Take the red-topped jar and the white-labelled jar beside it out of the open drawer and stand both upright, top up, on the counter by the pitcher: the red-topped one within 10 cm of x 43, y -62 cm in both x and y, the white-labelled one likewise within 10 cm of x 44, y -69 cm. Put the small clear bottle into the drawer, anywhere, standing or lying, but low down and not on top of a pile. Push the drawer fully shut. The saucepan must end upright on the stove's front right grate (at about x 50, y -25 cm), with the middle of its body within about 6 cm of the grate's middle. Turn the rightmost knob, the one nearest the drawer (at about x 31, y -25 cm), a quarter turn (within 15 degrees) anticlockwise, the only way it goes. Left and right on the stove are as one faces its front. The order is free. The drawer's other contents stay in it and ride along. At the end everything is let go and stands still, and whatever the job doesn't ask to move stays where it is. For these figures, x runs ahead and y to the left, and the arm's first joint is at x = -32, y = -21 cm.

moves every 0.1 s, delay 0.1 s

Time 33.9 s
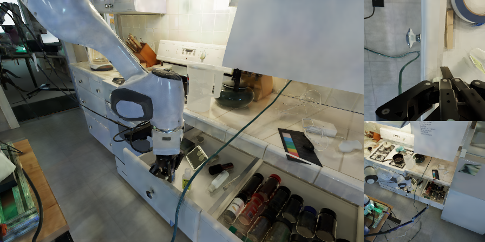C529 R492614354499600501567500574000e400475362

R489506478
R492505481
R494505482
R496505483
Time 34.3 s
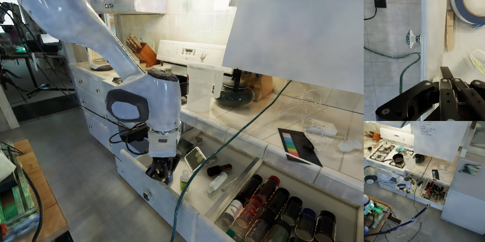C529 R490614353499600501567500574000e400474361

R496505483
R496505484
R497505486
R499503489
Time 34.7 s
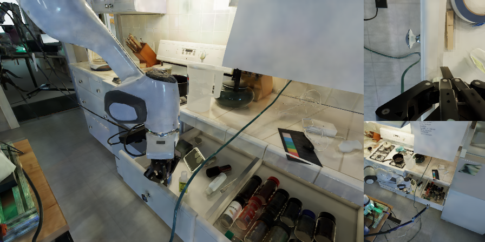C529 R489615351499600501568500573000e399474361

R501502491
R502502493
R502501495
R503501497
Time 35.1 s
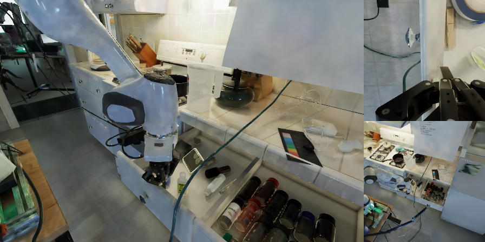C529 R489615349499600500568501573000e399474361

R503501497
R502501497
R502501498
R501501498
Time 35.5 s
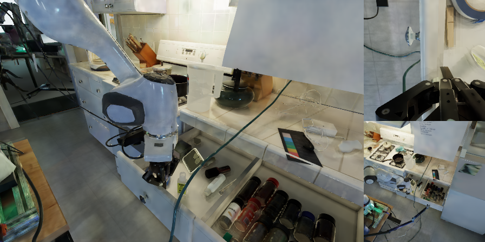C529 R489615349499600500569501573000e399474361

R501501498
R501501498
R501501498
R501501498
R501501498
R501501498
R501501498
R501501498
R507497505
R513492511
R516482514501502500500
R518472518501505500500
R517452521503510500500
R515435523504515500500
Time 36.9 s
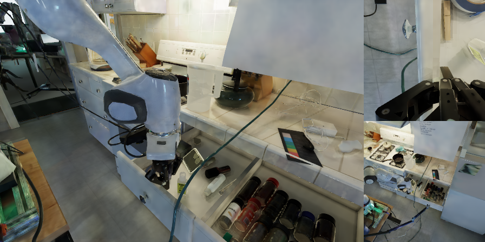C529 R492612348501600500570500571000e399473361

R516423522505520499500
R517419521506523498500
R526428517508529498500
R535439513510534497500
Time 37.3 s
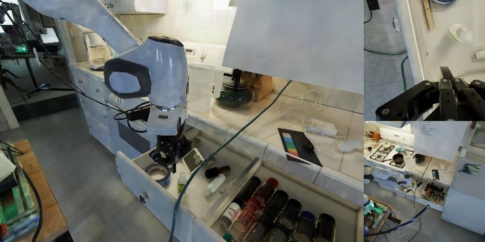C529 R498593348504600502582495557000e393469361

R547456507511538497500
R557470502512541497500
R565485499512543497500
R572496496512544497500
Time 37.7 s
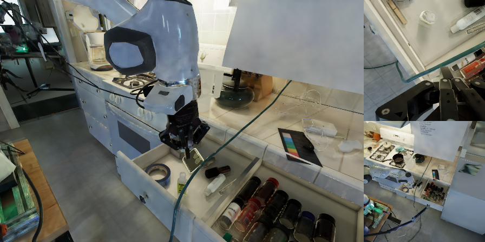C529 R509578344513599508596486523000e392468359

R576508495512544497500
R579516496512543497500
R578530498512541497540
R577541501512539496540
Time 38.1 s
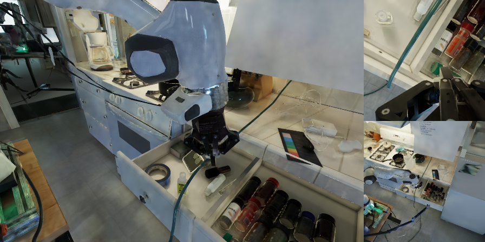C529 R526579337521597510596481478002e402477358

R568557505510533496540
R561569509509528496530
R551574513507522496521
R544573517507518496511
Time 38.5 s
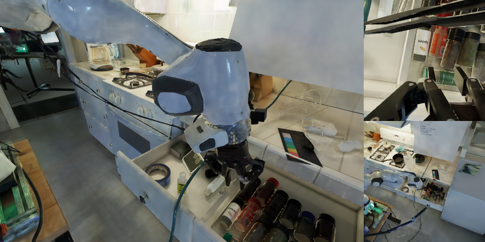C529 R540595332526596509584482448037e414493358

R538563519506514496500
R534553520506512496500
R530538520506509496500
R527527521507507496500
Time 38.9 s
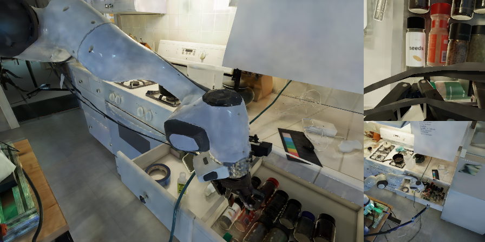C529 R546615331528596506576481438044e420509357

R523514521507505497500
R520505522507504497500
R517500522506504497500
R515498524506503497500
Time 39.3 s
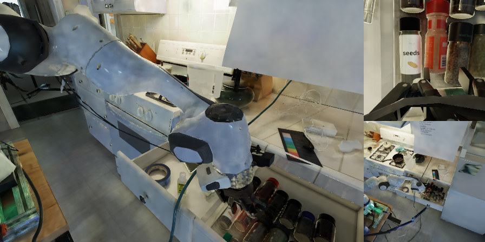C529 R548621330530595505574480436044e422516357

R513499524506503498500
R512500524506503498500
R510501520505502499500
R506501513504501499500
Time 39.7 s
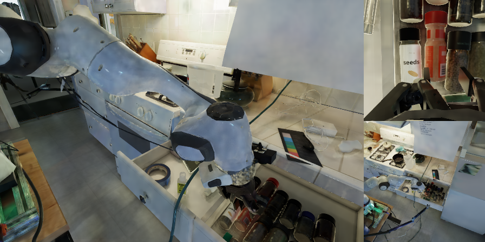C529 R551620334531595507572481434044e423517357

R503501506
hold
hold
R498499499
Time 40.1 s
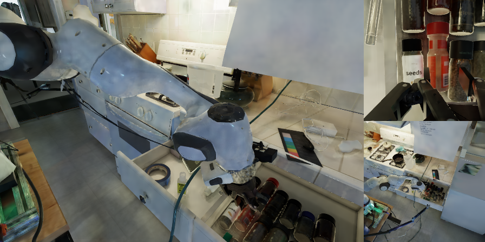C529 R552621336533594509571482432044e423518357

R498500501
R498500502
R498500502
R498500501
R498499500
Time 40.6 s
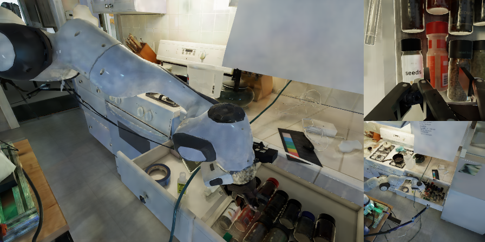C529 R552621336533594510571482432044e423518356

R498499500
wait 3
R499507497501499502500
R499514495502499503500
R503521494502500502500
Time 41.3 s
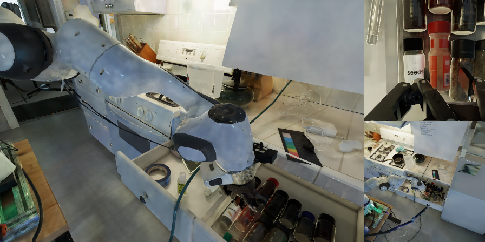C529 R551621337531595510572484432044e423519356

R507527494
R510528497
R511527501
R512523502
